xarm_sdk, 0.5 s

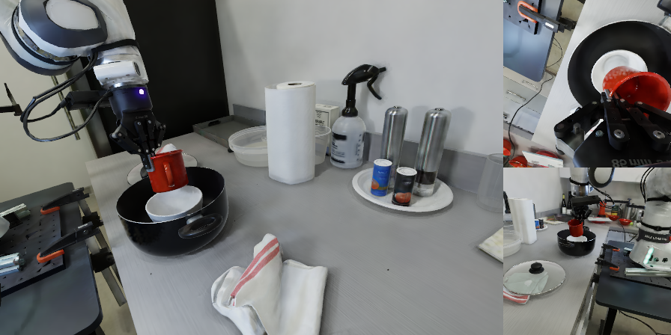R 355 -137 178, -4 -25 -97, 88 44 -15, 4. Camera 250 -668 387, 51 74 -43, 79 -60 -9
arm.set_servo_cartesian([354.8, -137.4, 178.0, -170.9, 11.8, 118.6])
arm.set_gripper_position(36)

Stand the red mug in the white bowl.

arm.set_servo_cartesian([352.7, -139.9, 126.3, -171.0, 11.7, 118.5])
arm.set_gripper_position(2)
